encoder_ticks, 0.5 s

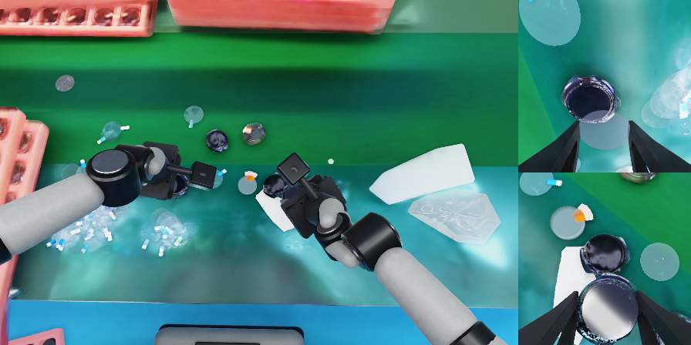R joints -26 62 -43 -114 47 37 -8, 463 -170 50, 45 41 -79, 67 -74 -1, 46. L joints -60 24 -74 -80 -6 38 -64, 487 82 43, -2 0 -100, -99 14 2, 39. Camera 257 -121 794, 32 2 -95, 1 -100 -2
1752,2751,1559,747,2587,2466,1956,46,1363,2324,1205,1137,1979,2483,1322,39

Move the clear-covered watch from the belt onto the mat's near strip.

1758,2780,1529,693,2569,2452,1959,41,1361,2361,1207,1103,2007,2523,1345,34
